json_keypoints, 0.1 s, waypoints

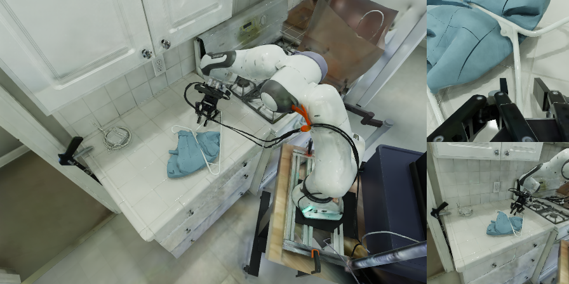R 565 -203 44, 17 71 -68, 97 -24 -1, 36. Camera 314 468 955, 15 -53 -84, -96 -27 0
{"arm": {"points": [544.5, -288.0, 125.9, 538.3, -196.0, 44.2, 592.3, -209.4, 44.0]}}

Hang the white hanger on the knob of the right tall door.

{"arm": {"points": [541.6, -280.8, 118.8, 554.1, -196.1, 34.1, 573.5, -200.7, 34.7]}}
